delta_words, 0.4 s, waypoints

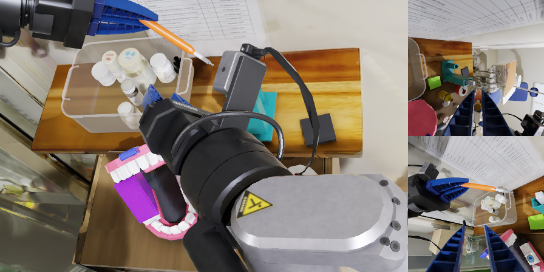R -191 475 313, -51 33 80, 58 81 3, 31. L -214 460 426, 80 60 10, 60 -79 -8, 11. Camera 717, -25 85 46, 96 28 0

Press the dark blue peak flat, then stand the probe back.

R right 23 up 13 near 2 tipnear 6 cw 4 tipleft 11 close 1 L left 22 down 3 near 9 tipnear 10 ccw 4 tipright 14 close 11
